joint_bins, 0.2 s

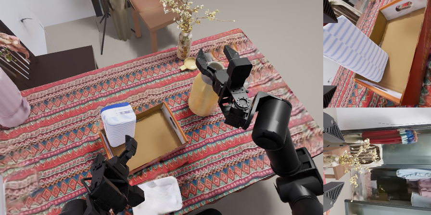R joints -26 -31 1 -128 -59 55 -51, 616 -308 363, 96 -20 -17, -20 -98 0, 78. L joints -98 56 -110 -137 -53 24 -67, 484 101 198, 77 -16 -62, -11 92 -37, 108. Camera 222 31 925, 41 -16 -90, -37 -93 0

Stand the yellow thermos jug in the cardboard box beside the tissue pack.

135 126 127 127 132 123 131 254 138 164 130 108 137 135 165 255
